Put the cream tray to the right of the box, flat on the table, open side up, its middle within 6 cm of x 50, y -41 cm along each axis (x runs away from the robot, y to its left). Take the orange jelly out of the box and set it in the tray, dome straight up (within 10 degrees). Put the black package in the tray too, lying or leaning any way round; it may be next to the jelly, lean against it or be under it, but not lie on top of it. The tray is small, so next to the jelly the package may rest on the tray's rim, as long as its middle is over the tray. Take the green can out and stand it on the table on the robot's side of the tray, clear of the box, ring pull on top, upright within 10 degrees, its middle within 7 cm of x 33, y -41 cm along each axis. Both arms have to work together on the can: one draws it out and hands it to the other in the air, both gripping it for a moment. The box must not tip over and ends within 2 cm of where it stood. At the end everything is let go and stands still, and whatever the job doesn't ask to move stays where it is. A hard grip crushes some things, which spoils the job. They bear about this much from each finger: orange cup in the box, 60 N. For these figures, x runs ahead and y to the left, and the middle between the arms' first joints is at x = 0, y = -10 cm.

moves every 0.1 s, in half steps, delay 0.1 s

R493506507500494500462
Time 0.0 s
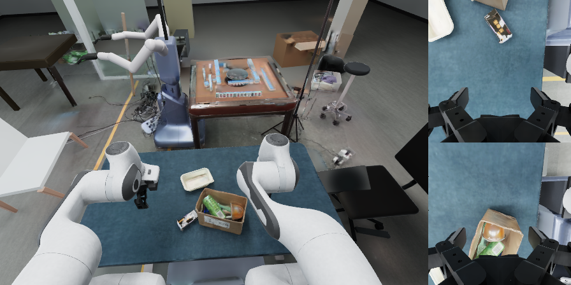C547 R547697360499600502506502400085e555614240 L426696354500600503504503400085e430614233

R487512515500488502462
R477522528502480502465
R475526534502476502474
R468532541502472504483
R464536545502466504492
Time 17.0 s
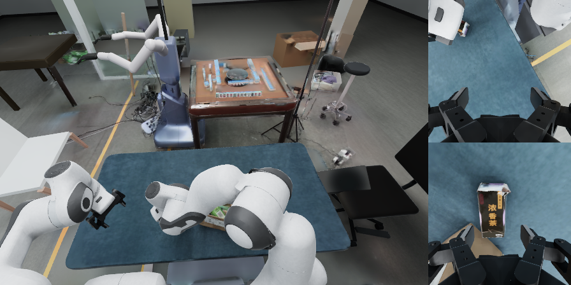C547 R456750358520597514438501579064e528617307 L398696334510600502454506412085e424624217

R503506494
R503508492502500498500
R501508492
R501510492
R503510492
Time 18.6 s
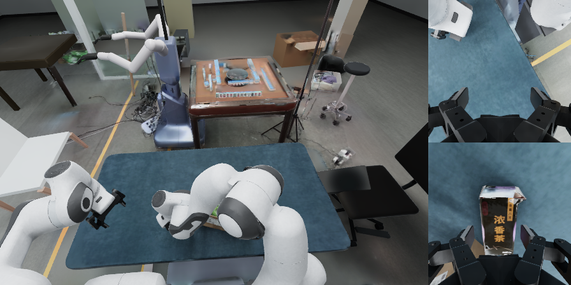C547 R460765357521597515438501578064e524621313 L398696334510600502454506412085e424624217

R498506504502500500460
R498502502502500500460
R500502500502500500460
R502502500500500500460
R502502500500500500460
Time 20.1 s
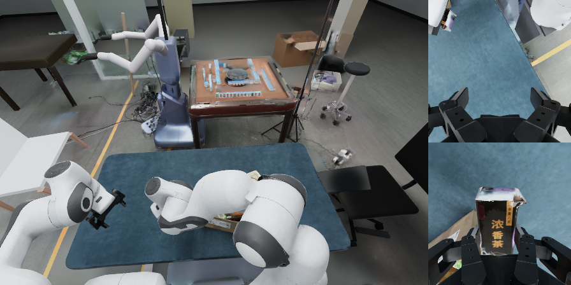C547 R459735359520597517438499578043e533611296 L398696334510600502454506412085e424624217

R510388499
R522392506
R529398509
R545420516498510500490
R548438519498520500490
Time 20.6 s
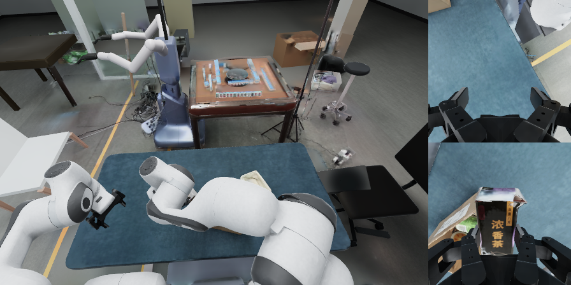C547 R464708361520596517439499579043e540607280 L398696334510600502454506412085e424624217

R529474511498512500490
R506492501
R495502491
R496500496
hold
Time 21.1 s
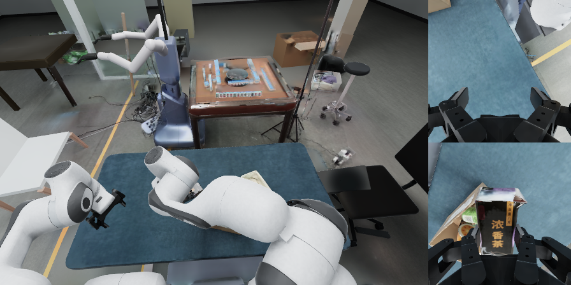C547 R469702363522597515445500583043e542607277 L398696334510600502454506412085e424624217

hold
R517504510500510500490 L512502503500500500487
R534508521500518500490 L521506508500502498487
R551514535498524500490 L535512511500506498490
R553518537500528500490 L537514516500506500500
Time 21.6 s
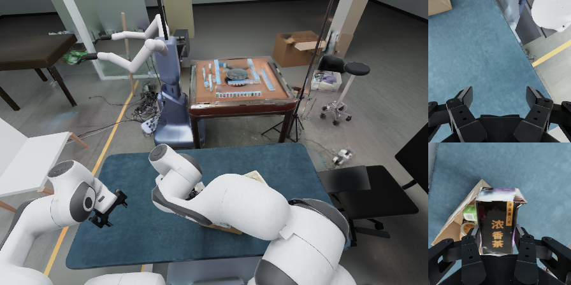C547 R474703366523597512453500588043e542607278 L401697335510599501452506412073e423624218

R553520537500528500490 L550518519500506500500
R553518537500528498490 L560522524502508498500
R553516539500528500490 L566524524502510498500
R552516541500528500490 L564524524500510498500
R555518539500530500490 L564522524500508498500
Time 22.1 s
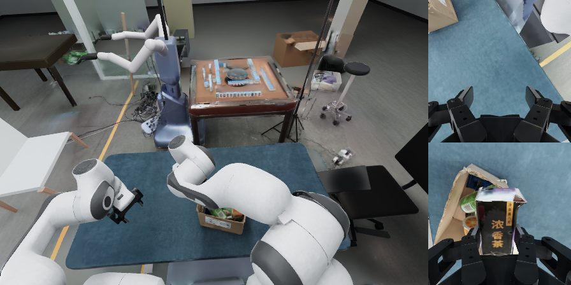C547 R489708376525597505479500598043e542607283 L415702340511599500445507416072e420622221

R553518537500530498490 L562522526500508498500
R553522535500528498490 L562522522502510498500
R553522535500528500490 L564522522502510498500
R553524533500530500490 L564522524502508498500
R553526533500530500490 L564524524500508498500
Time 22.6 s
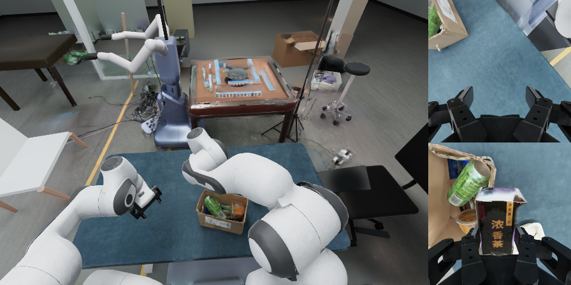C547 R504714386526597498508500600043e543608290 L431708346513599500438508422072e416617229

R551530529500528498490 L562524526500510498500
R553532529500528500490 L562522524500510496500
R554532527500530500490 L562520524500508496500
R552534527500530500490 L562520524500508498500
R550536523500528500490 L564522526500510498500
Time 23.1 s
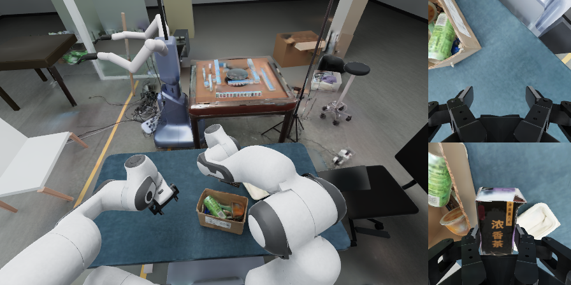C547 R518722393524597491536500593043e545610299 L448714352515599498431509428072e416612242

R550538521500528500490 L564524526500510498500
R552538521500530500490 L562522524500508498500
R550540521500530500490 L562520524502508498500
R548542519500528500490 L564520524502510496500
R549542517500528500490 L562524524500510496500
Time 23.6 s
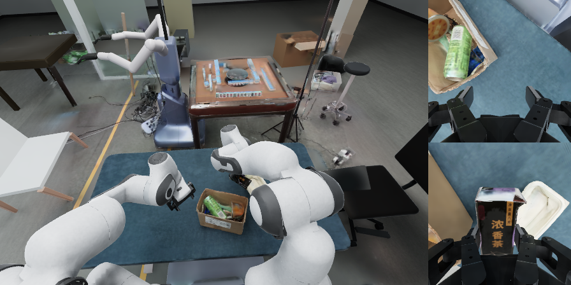C547 R533733398520597484561500579043e548613308 L465719358515599498425510434072e420607257

R548540519500528500490 L562524524498510498500
R548542519500528500490 L562520526500510498500
R550542519500530500490 L564520526500510498500
R550542519500530500490 L562522524500508496500
R550540519500528500490 L542516518500506498500
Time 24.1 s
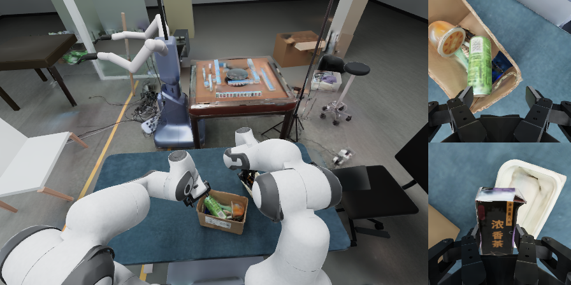C547 R546744403515597479581500559043e552617317 L481725364517599496419511442072e427606271

R546542518500528500490 L525508510
R535548513500522500490 L510500505
R521548510500512500490 L512502505500502498500
R509540507500508500490 L512504503
R506524505 L514506505
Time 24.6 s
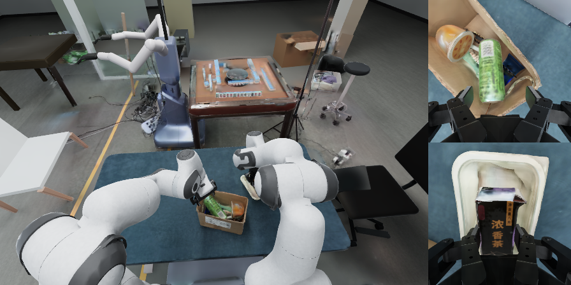C547 R556756406511597477591500542043e555623325 L487727366517598495418511444072e431606277

R504516502 L515506507502502498500
R500518500 L519506508
R498520500 L517506508500504498500
R500518500 L510502505
R502514500
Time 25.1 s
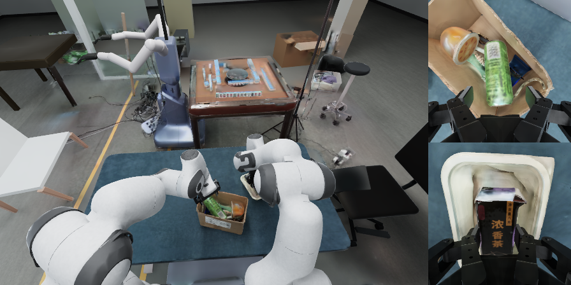C547 R557761406510597476591500541043e555625328 L491729367518598495417512446072e433607279

R502512500
R500514500
R500514502
R500512502
R502506502500498498514
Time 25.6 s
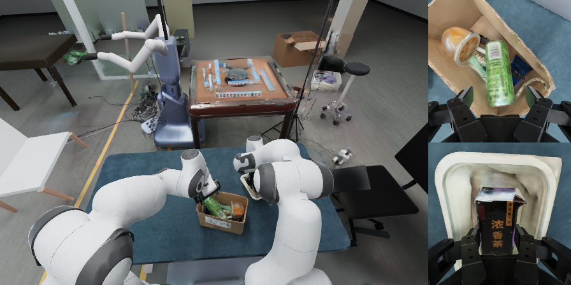C547 R557764406510597476591500541043e555627330 L491729368518598495417512446072e434607280

R502502500500498498511
R500500500500500500511
R500500500500500500505
hold
hold
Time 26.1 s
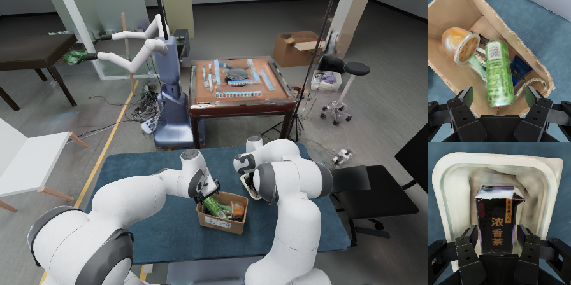C547 R557765406511597476591500541054e555627330 L491729367518598495417513446072e434607280

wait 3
R500488500 L504512496
R500474500 L509522495
R500448498 L515546495500498500500
R499432494 L518562498
R495436487496510504531 L518572498
R494450483491518507531 L516570500
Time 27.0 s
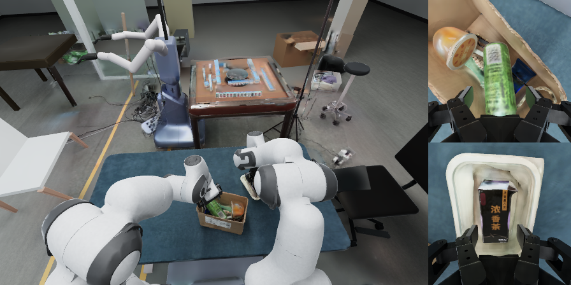C547 R557754406511597476591500540055e555623325 L493739366518598495417512445072e438608285

R496468484487526511528 L514568499
R495470485487534513520 L514568499
R494470483487534515512 L512550501
R492470483487534515500 L510530503
R492470481485534513500 L504508502500500500460
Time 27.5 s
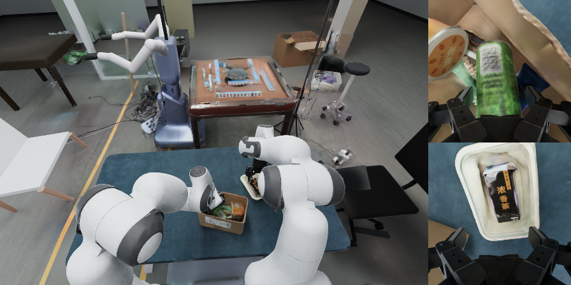C547 R556745402493594466598512513085e557621322 L496754365518598495417512445072e446612295

R492470481485534513500 L502504500500500500460
R492470481487534513500 L502502502502500500460
R494470481487534515500 L502502502502500500460
R494468479487534513500 L500504500500500502460
R494470481487534513500 L500502500500500502460
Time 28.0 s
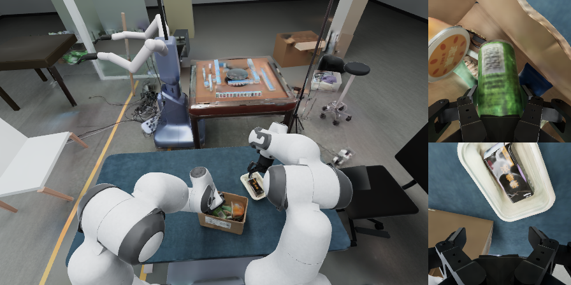C547 R554737397470587460595523479085e560620320 L497755365518598496417513445055e446612296

R492468481487534513500 L500486500500500502460
R492470479487534515500 L500470500
R494470479487534515500 L500442500
R492470481487534513500 L500424502
R492470481487534513500 L498420500
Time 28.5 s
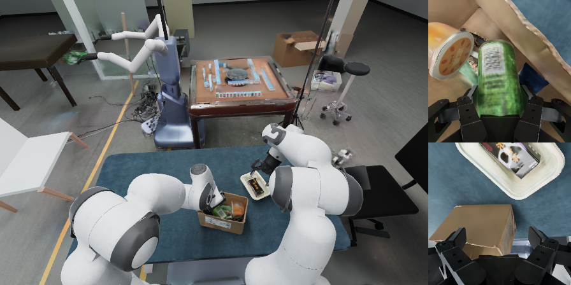C547 R553729392448577463580529447085e563618316 L497748365518598495417512446055e443611292

R492470481489534513500 L498426500
R494470479487534513500 L504428504
R492470479487534513500 L509426509
R490468483487534513500 L517428514498498498490
R492470481489534513500 L523434516
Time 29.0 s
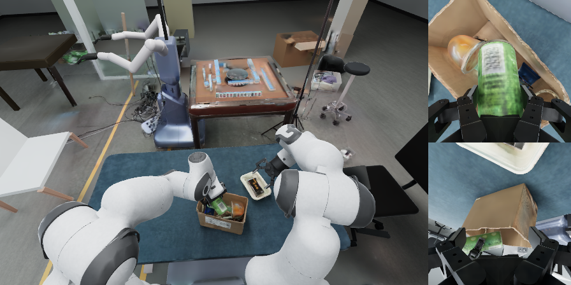C547 R551722388429566474555528421085e564614309 L498729366518598495417513445055e436607282

R494468481489534513500 L530448521491488487490
R494470481487534513500 L536456522486478479490
R494470481487534513500 L540466526483476472490
R492470481487534513500 L544468528483478472490
R494470481487534513500 L553470531483478472490
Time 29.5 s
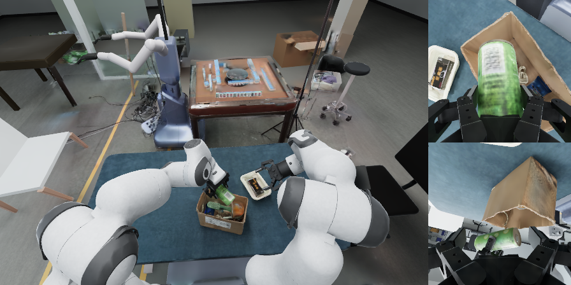C547 R550714384417555492524522405085e563610299 L507718371534593489430518431055e436607283

R494470481489534513500 L555474535482476474490
R494472483489536513500 L557476536484476474490
R494474481489534513500 L555476533484478474490
R495482489493520507500 L534482521492488483490
R495482489491520507500 L517488514495494491490
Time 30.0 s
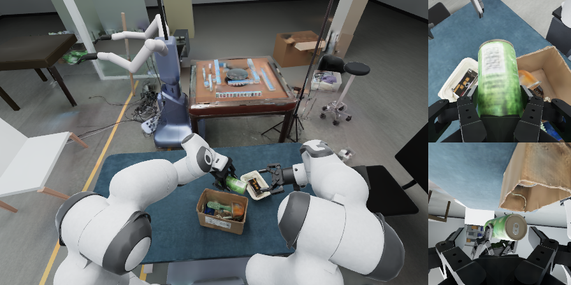C547 R549706379412545512492513401085e560607286 L520713379557581485450520416055e440610290

R495476489487530511500 L513488509497494494490
R496472482489534511500 L517486510495494491490
R496476482491528509500 L515490509497494494490
R495482491491520507500 L511492509496496496490
R496494496496510504500 L513488509497494494490
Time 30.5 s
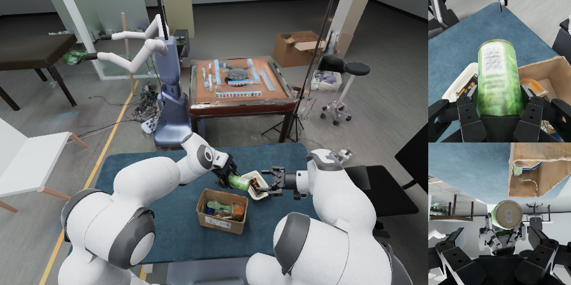C547 R549700376413540530468501405085e555606273 L523712381562577485455519413055e441610293

L515488509497494494490
L513490509499496494490
L513490509499496494490
L513490511497494494490
L511492509497496494490
